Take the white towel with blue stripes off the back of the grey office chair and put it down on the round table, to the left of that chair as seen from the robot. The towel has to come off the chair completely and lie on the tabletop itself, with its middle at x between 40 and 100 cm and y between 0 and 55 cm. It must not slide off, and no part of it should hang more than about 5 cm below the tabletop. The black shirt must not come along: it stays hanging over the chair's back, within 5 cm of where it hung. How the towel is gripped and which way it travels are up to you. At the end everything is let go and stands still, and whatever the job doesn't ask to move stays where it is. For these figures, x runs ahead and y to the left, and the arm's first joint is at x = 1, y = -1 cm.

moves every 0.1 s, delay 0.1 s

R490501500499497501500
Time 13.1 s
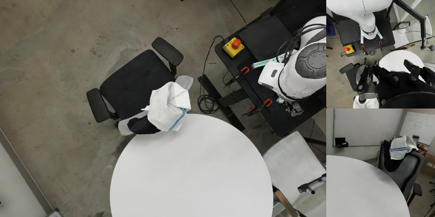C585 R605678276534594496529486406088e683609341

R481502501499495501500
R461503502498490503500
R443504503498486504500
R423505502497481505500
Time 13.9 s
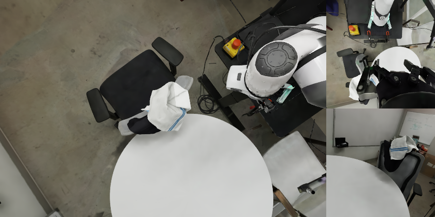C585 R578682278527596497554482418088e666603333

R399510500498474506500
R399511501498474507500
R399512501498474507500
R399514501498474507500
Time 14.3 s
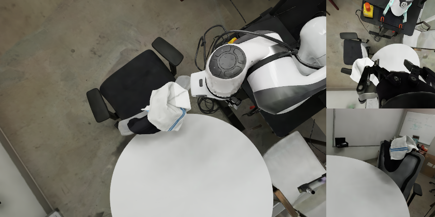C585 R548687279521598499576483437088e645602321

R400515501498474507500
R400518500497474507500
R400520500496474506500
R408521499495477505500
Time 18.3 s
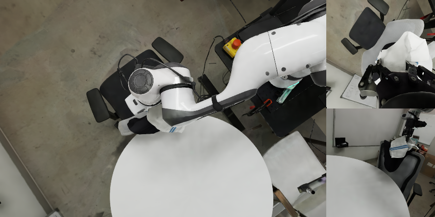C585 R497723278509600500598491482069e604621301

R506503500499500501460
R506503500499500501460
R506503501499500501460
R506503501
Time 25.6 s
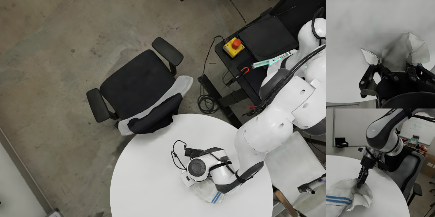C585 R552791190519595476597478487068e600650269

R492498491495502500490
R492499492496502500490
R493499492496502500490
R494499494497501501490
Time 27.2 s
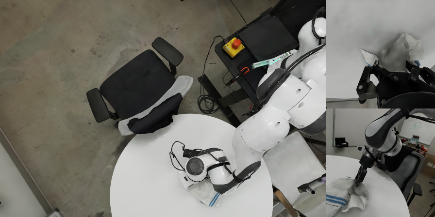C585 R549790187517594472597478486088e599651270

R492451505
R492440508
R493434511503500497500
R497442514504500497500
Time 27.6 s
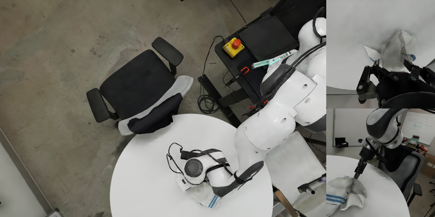C585 R544776185516594469597479487088e600646272

R500451516504500497500
R504471517505500498500
R508486518506500498500
R510496518506500498500
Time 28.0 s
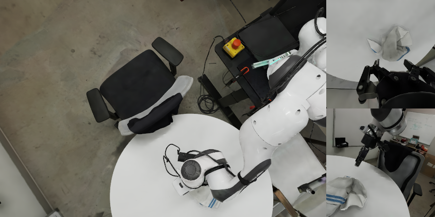C585 R542764185516593467597479488088e602640275

R510500518506500498500
R510499517506500498500
R508498516506500498500
R507496513504501498500
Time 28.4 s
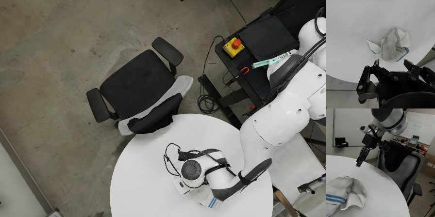C585 R543765187517594470597478487088e602639275

R505495509503501499500
R503496505
R502498502
hold
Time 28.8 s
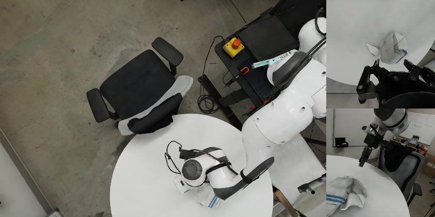C585 R544763189518594472596477486088e603637276

R500502498
R500502498
R499502498
R498502498
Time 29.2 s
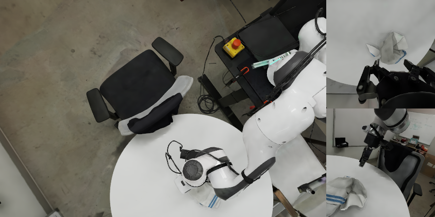C585 R545763189518594473596477486088e604637276

R498502498
R498501498
R498501498
R498501498
R498501498
R498501498
R498501498
R498501498
R498501498
R498501498
R498501498
R498501498
R499501498
hold
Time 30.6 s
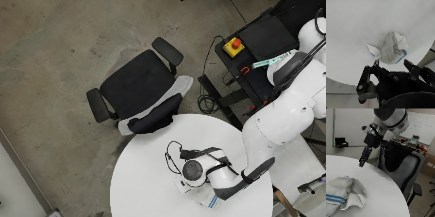C585 R544764189518594472596477486088e603637276

done
